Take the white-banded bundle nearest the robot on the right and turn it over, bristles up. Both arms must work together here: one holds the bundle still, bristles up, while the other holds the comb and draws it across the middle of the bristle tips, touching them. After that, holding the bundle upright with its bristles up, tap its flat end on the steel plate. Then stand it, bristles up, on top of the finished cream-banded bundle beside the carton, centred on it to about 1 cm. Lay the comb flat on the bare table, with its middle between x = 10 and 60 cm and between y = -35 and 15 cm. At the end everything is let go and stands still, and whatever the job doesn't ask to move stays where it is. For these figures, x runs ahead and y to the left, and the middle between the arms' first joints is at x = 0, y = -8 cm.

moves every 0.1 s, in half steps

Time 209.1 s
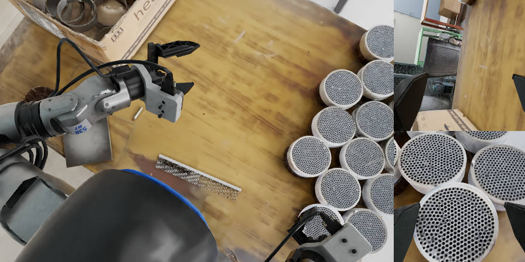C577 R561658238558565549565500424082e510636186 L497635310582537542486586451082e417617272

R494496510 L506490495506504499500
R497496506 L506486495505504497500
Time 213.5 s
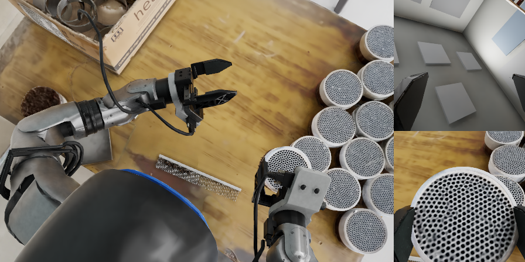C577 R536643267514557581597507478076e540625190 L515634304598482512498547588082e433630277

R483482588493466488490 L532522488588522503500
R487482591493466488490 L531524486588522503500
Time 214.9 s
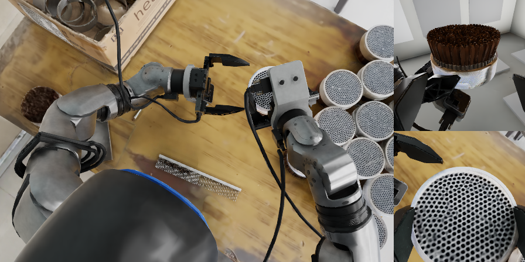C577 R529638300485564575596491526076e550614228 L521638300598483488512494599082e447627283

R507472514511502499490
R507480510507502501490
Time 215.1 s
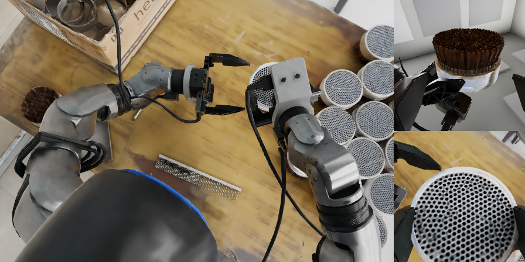C577 R530636301486562577596491525076e550614228 L521638300598483487512493599082e447627284

R505486504
R502494504
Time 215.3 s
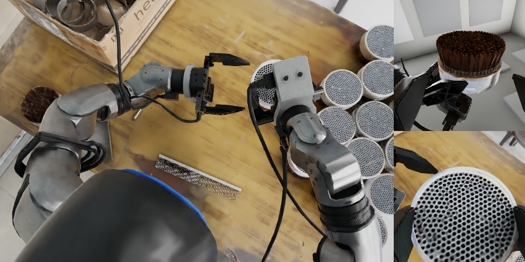C577 R530635302486561578596490525076e550614228 L521638300598483487512493599082e447627284

hold
hold
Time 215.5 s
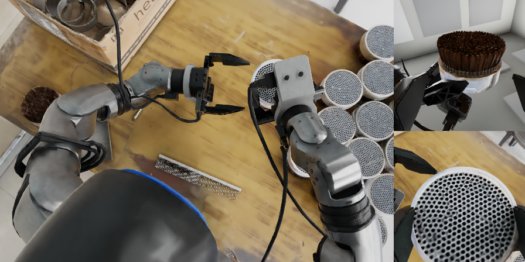C577 R530635302486561578596490525076e550613228 L521638300598483487512493599082e447627284

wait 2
L514498497
L528496497
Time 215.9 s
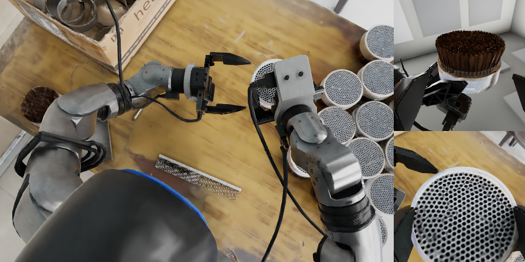C577 R530635302486561578596490525076e550613228 L522637301598482488511493599082e448627284

L542496494
L547500491498502505500
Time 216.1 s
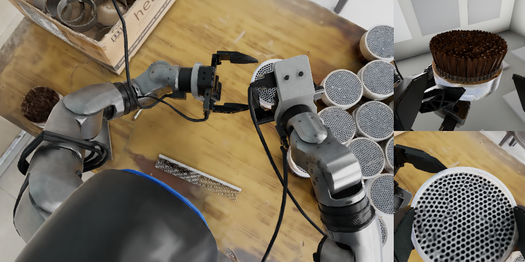C577 R530635302486561578596490525076e550613228 L526636301598482488510493599082e450627284

L549502490e540488508
L547504491e544488506
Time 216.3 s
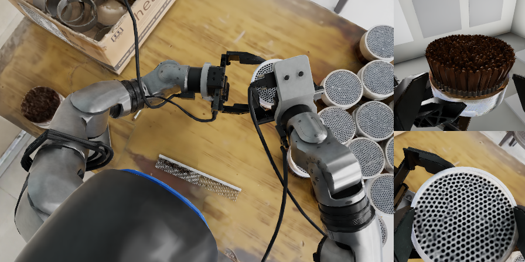C577 R530635302486561578596490525076e550613228 L529636300598484488511493599082e452626285

L538506491
L529506494
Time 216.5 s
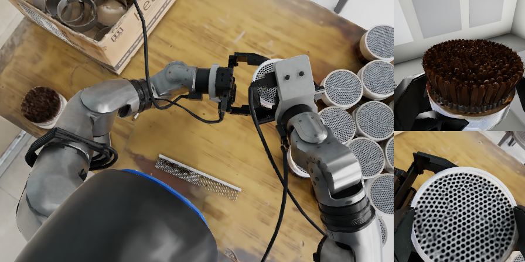C577 R531635302487561578596490524076e550613228 L533636299598484488511493599082e456625285

L518504495
L510502497
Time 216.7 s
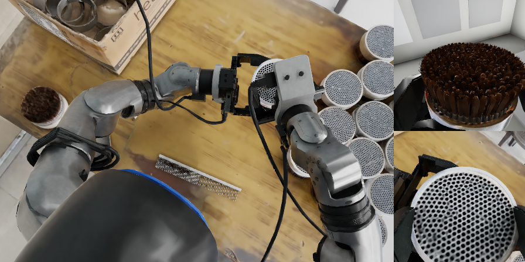C577 R531635302486561578596490524076e550613228 L534636299598484488511493599082e457625285

L505502497500500500460
L504500498500500500460
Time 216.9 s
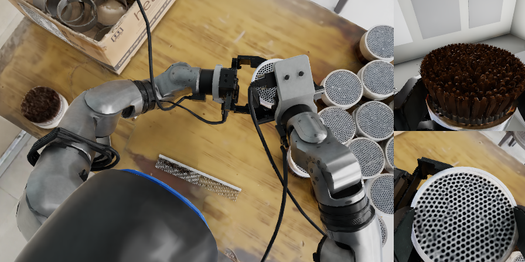C577 R531635302487561578596490524076e550613228 L534636299598484488511493599073e458625285

L504500498500500500460
L503500496499502498460
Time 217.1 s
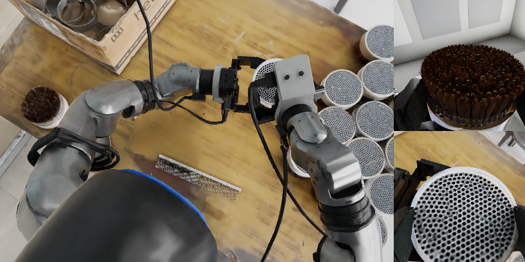C577 R531635302487561578596490524076e550613228 L534636299598485488511493599070e458625285

L503500496499502498460
L502498499500500500460
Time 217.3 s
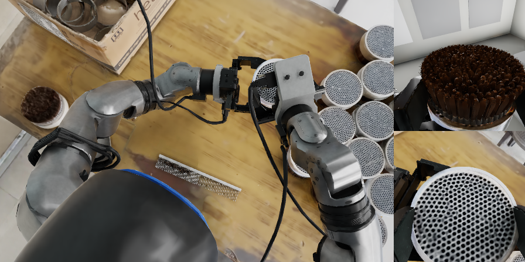C577 R531635302487561578597490524076e550613228 L535636299598484488511493599070e458625285

L501498497500500500460
hold
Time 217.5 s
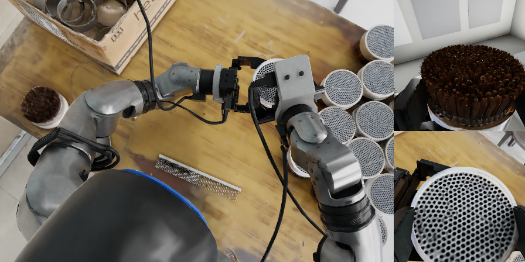C577 R531635302487561578596490524076e550613228 L534636299598485488511493599070e458625285

hold
L503500496
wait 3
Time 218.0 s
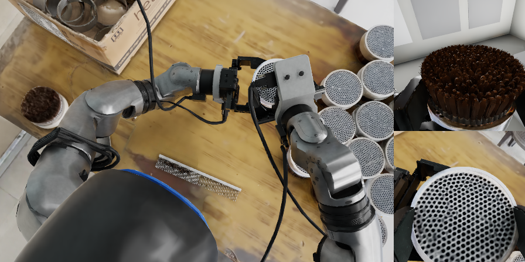C577 R531635302487561578596490524076e550613228 L534636299598485488511493599070e458625285

R499500498500500500514
R499500498500500500507
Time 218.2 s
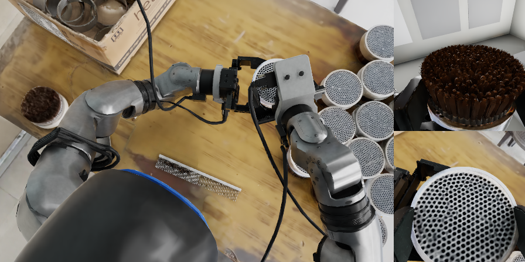C577 R531634302487561578596490524079e550613228 L535636299598484488511493599070e458625285

R499500498500500500506
hold
